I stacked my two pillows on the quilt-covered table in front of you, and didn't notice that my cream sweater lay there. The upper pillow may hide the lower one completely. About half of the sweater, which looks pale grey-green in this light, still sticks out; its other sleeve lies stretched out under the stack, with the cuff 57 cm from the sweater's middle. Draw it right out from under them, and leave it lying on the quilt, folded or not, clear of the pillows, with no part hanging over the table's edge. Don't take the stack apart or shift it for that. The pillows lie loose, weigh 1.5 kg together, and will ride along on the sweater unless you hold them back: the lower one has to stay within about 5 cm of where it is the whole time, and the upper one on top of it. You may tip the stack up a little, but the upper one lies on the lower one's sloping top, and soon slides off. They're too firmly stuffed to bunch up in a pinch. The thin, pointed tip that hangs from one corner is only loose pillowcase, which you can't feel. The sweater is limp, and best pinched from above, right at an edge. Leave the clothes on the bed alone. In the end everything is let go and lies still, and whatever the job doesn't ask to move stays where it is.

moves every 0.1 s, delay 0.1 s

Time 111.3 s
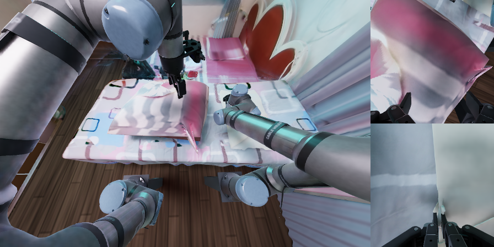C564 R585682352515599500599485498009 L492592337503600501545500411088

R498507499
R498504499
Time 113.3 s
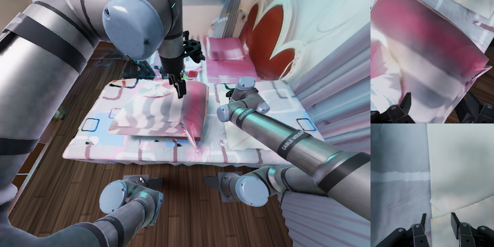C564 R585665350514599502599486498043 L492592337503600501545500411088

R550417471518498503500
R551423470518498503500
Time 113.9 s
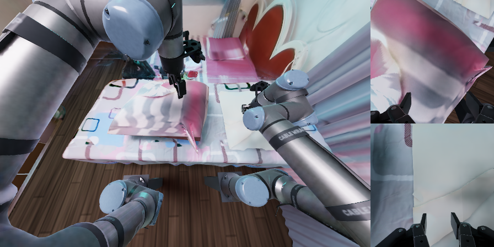C564 R601638341509597522600491498043 L492592337503600501545500411088

R508489495
R505495497
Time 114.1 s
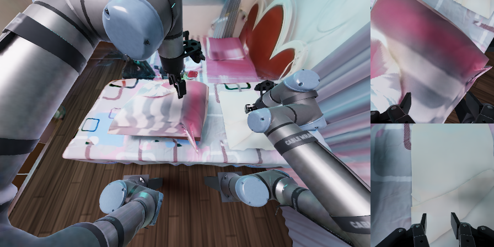C564 R603635340509596525600491498043 L492592337503600501545500411088

R503498499
R502499499
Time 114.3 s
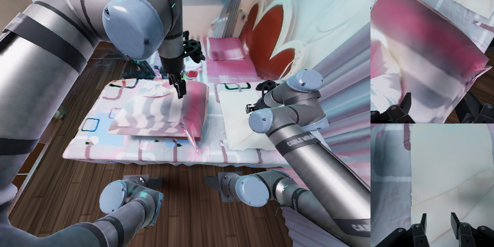C564 R603635340509596525600491498043 L492592337503600501545500411088

hold
hold
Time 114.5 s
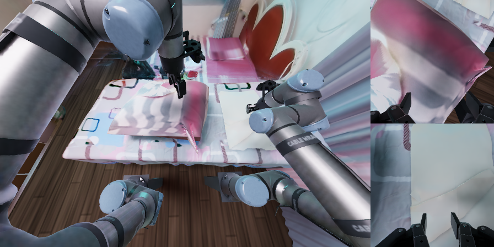C564 R604635340509596525600491498043 L492592337503600501545500411088

hold
hold
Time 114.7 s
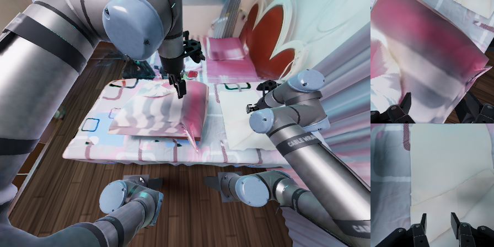C564 R604634340509596525600491498043 L492592337503600501545500411088

hold
hold
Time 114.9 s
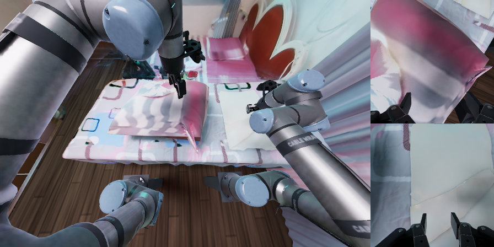C564 R604634340509596525600491498043 L492592337503600501545500411088

hold
hold
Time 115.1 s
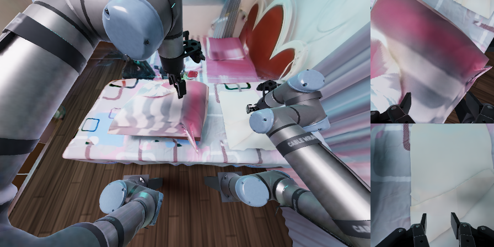C564 R604635339509596525600491498043 L492592337503600501545500411088

hold
hold
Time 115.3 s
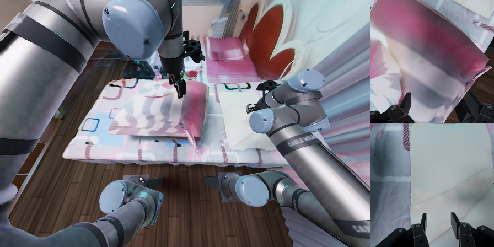C564 R604635340509596525600491498043 L492592337503600501545500411088

hold
hold
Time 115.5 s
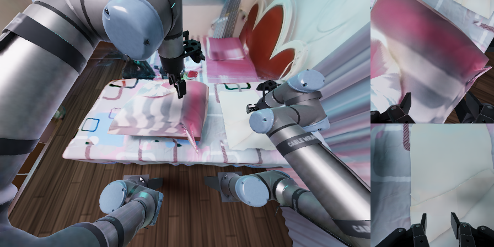C564 R604635340509596525600491498043 L492592337503600501545500411088

hold
hold
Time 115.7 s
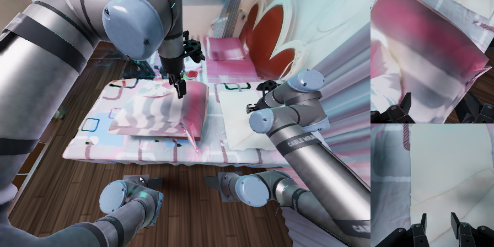C564 R604635340509596525600491498043 L492592337503600501545500411088

done
